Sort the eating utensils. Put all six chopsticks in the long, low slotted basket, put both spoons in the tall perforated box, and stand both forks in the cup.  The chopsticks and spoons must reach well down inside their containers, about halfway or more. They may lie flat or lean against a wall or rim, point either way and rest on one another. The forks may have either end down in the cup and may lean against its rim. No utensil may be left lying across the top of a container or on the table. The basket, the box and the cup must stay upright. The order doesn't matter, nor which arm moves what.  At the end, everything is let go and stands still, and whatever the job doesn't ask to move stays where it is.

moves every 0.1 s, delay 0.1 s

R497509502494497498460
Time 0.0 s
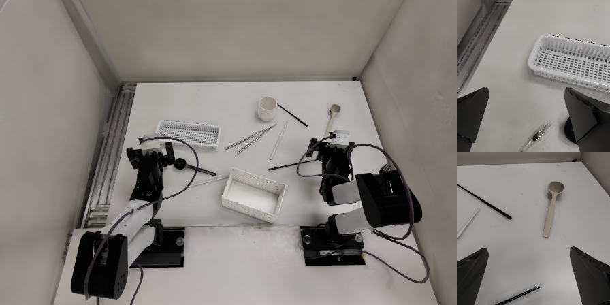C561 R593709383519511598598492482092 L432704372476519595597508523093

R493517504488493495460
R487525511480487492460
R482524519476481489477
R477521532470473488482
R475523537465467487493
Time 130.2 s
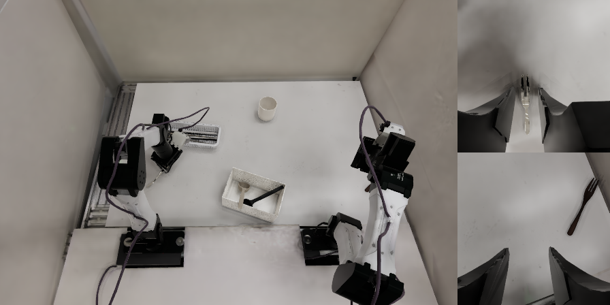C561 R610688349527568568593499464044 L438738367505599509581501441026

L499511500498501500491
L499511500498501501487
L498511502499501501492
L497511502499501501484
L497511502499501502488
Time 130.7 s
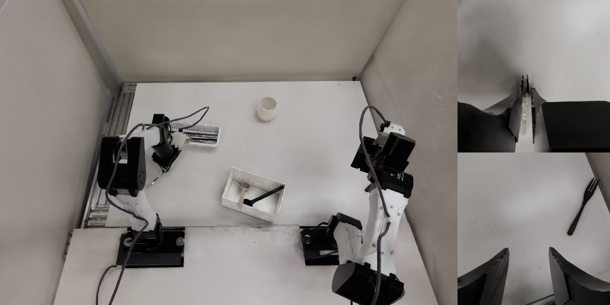C561 R610688349527568568593499464044 L439738366507599508581499441009

L496511502499502502493
L496511502499502502493
L496511502499502502493
L497511502
L497511502
L496511502
L496511502
L497511502
L496511502
L496511502
L496511502
L497511502
L497511502
L496511502
L496511502
L497511502
L496503498498502502493
L496495494496502502493
L496484494496502502493
L496473494496502502493
L497462498498502501493
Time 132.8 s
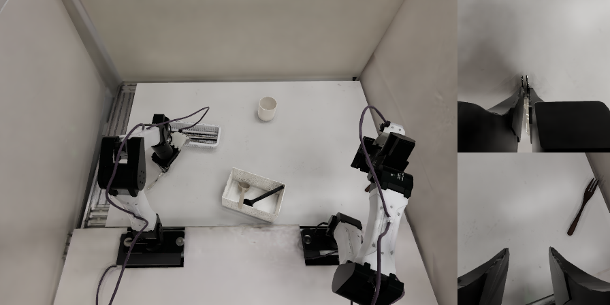C561 R610688349527568568593499464044 L439737365506600507581499441008

L498454503
L499457506502501500493
L499465505502501500493
L499478501
L499485499
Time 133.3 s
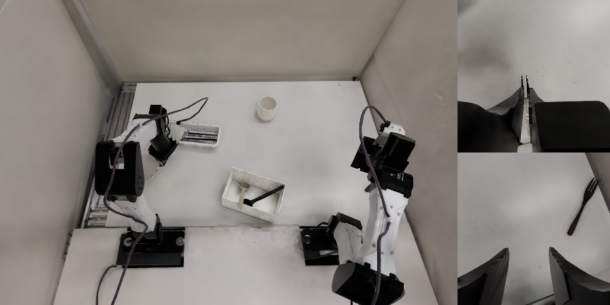C561 R610688349527568568593499464044 L438726367505600508581501441008

L499487500
L499487501
L499487503
L499487503
L500489503
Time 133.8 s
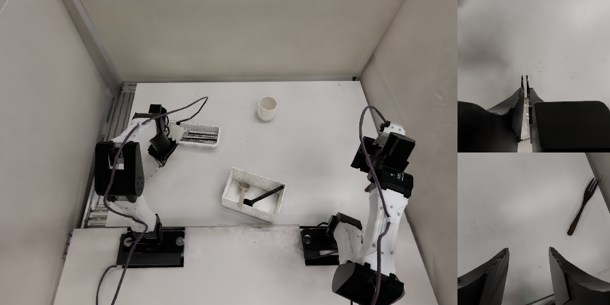C561 R610688349527568568593499464044 L438725366505600507581500441008

L500493501
L500497500
hold
hold
hold
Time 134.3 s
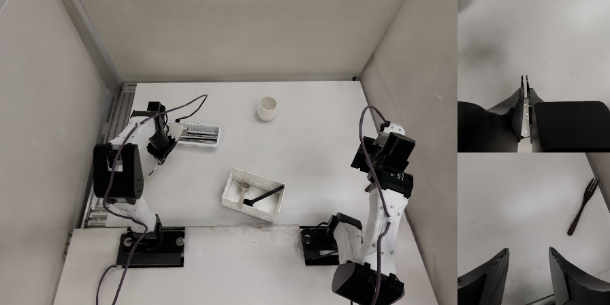C561 R610688349527568568593499464044 L438722367505600508580501440008

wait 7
L501496500500499502493
L502490501501497503493
L511479512508495507493
L520470521515493510493
L538460535526494512493
L549452545534493512493
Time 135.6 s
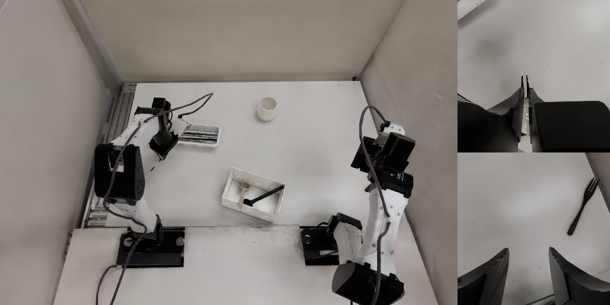C561 R610688349527568568593499464044 L443717371496599517580513442008

L558448554541492510493
L563447560545491506493
L565448560547489502493
L566448561548488498493
L568449561547488493493
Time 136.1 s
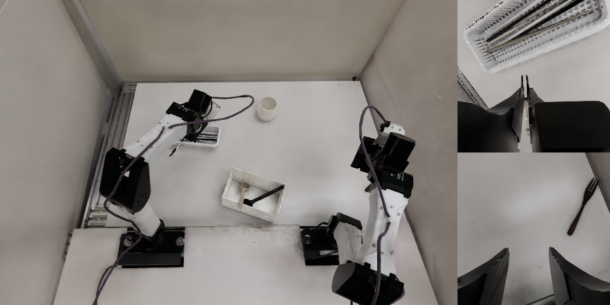C561 R610688349527568568593499464044 L469699389488580560577545455008

L570451560546488490493
L570450558545487485493
L571447556545487481493
L571446554544488476493
L571445552543488472493
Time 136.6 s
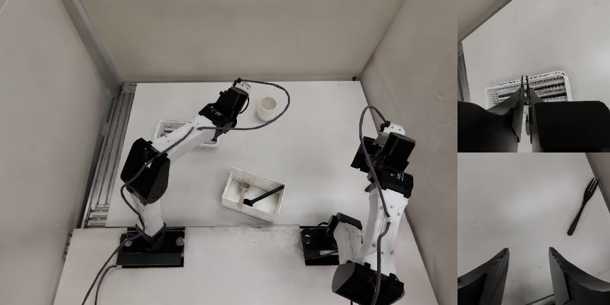C561 R610688349527568568593499464044 L493688406489549586583552481008

L569449548539489469493
L567452544536491468493
L559461537530492469493
L553469531526494471493
L542478523521495475493
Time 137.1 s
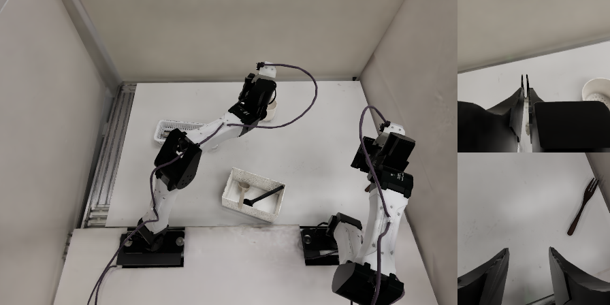C561 R610688349527568568593499464044 L518676424491516598595530504008

L535485518517496478493
L530490513514497480493
L529493512513498481493
L527498510512499482493
L527504509511499483493
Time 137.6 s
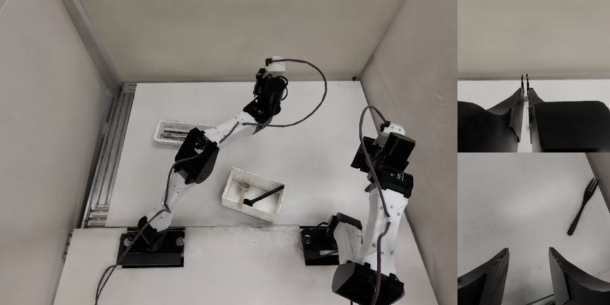C561 R610688349527568568593499464044 L531674433488501599599509512008

L525511507510500484493
L523514506509500484493
L520523503509500486493
L518529502509501487493
L515542500507501490493
